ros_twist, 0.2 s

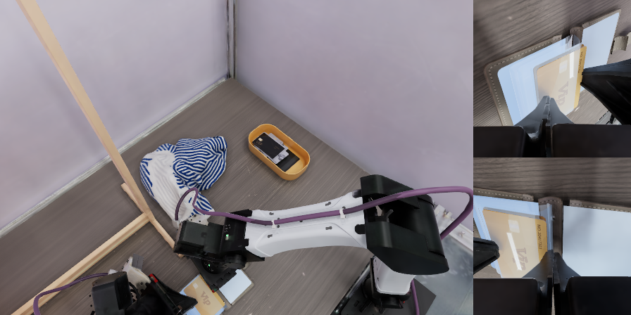R 277 -52 25, 21 24 -95, -7 -96 -26, 0. L 287 9 31, 7 -67 -74, -6 -74 66, 0. Camera 148 6 759, 38 -39 -84, -71 -70 0

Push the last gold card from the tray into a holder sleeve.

right_twist: {linear: {x: 0.002, y: -0.027, z: 0.054}, angular: {x: -0.15, y: -0.01, z: -0.01}}
right_gripper: {position: 0.019}
left_twist: {linear: {x: 0.005, y: -0.005, z: 0.073}, angular: {x: -0.02, y: -0.01, z: 0.00}}
left_gripper: {position: 0.000}
